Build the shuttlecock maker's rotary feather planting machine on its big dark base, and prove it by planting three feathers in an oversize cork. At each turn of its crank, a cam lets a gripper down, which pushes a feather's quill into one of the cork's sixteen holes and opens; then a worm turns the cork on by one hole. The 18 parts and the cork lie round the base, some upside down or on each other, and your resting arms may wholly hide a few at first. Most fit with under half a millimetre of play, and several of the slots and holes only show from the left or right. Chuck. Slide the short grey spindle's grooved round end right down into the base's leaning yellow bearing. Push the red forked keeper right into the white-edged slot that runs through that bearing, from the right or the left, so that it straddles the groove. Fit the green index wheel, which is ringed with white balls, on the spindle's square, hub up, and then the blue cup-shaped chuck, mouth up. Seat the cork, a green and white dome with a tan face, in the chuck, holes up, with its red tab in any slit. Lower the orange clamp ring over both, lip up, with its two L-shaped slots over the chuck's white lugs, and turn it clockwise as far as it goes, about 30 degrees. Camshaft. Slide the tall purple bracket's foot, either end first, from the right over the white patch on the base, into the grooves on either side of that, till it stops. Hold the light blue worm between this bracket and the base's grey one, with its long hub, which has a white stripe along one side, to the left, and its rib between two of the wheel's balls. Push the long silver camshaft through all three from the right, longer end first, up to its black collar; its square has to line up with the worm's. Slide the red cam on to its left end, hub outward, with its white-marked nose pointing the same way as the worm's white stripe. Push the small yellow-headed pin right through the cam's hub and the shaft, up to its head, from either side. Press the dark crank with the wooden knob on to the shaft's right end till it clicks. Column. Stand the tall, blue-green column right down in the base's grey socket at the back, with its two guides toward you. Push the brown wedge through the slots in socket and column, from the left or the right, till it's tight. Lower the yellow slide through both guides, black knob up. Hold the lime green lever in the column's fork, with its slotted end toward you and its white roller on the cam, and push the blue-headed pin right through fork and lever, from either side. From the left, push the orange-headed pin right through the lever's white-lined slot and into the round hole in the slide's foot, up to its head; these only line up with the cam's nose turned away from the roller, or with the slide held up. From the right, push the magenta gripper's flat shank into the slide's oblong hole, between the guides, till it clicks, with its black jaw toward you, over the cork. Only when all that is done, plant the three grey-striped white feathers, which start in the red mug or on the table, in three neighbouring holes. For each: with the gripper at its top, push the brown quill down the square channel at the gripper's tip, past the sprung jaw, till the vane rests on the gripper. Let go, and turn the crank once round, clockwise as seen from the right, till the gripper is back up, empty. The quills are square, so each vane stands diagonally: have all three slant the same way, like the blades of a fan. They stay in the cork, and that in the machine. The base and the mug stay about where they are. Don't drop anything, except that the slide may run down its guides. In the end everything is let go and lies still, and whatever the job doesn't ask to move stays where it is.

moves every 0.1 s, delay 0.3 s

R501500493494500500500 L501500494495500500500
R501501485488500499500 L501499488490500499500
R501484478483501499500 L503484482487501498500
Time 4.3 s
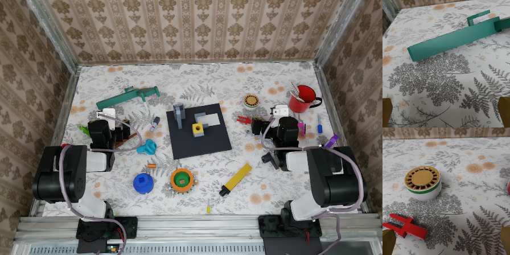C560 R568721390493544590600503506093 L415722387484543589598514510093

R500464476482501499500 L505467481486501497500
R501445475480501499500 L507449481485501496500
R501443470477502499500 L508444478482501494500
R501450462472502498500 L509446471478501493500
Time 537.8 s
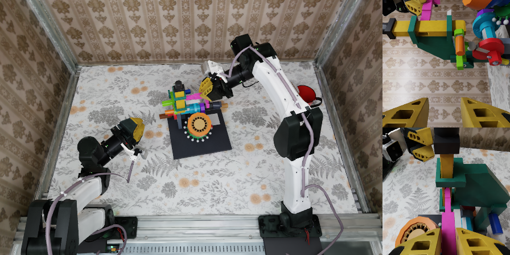C560 R501676382415549483480500598011 L456688363571498570501600502026

hold
hold
hold
hold
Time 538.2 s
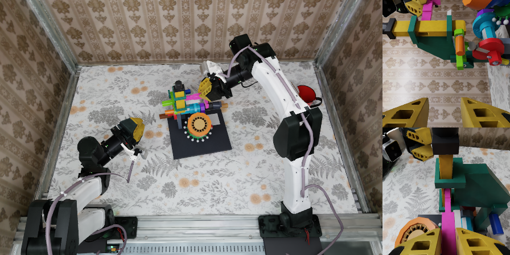C560 R500676382415550483480500598011 L456688363571498570501600502026

R501502500
R501502500
hold
hold
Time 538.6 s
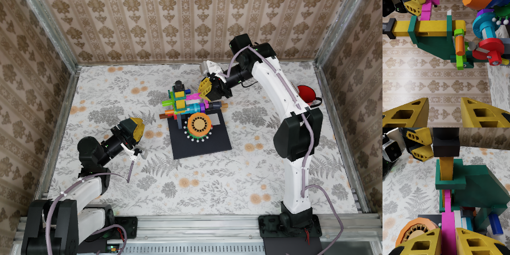C560 R500676382415550483481500598011 L456688363571498570501600502026

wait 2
R499500500500500501507
R497500500
R494499499
R492498498
R489497497
R487497496500499502500
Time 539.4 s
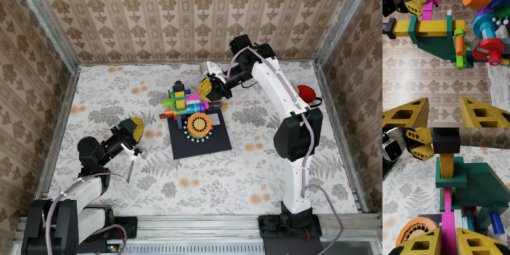C560 R500677382415550483481501598011 L456688363571498570501600502026

R486497496
R489498497500499502500
R490498497
R490498497
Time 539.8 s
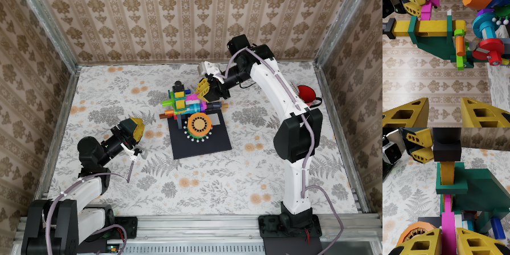C560 R498676381415550483481500598012 L456688363571498570501600502026

R490498497
R488498497
R486498497
R486498497
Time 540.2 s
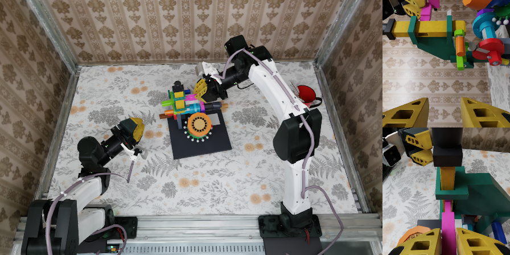C560 R497676381415549483481500598012 L456688363571498570501600502026

R485498496
R483498496
R484498496501498502500
R483497495501497503500
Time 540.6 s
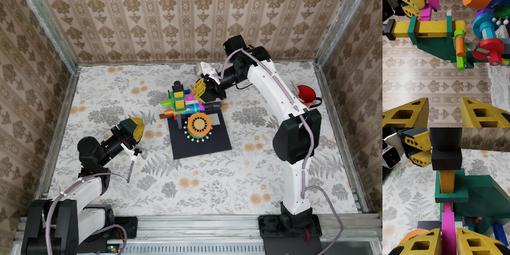C560 R495676380415550484482501598012 L456688363571498570501600502026

R484496494501496504500
R483495493501495505500
R483494492501495505500
R482493491500494506500
